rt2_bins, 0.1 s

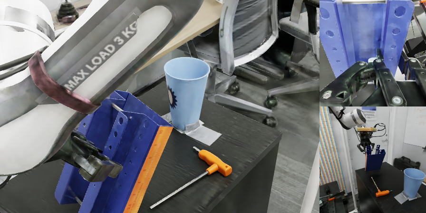R 434 179 147, -15 -66 -74, -98 22 1, 27. Camera 35 530 614, 53 -62 -57, -76 -65 0

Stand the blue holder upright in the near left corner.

0 124 133 126 114 131 127 255
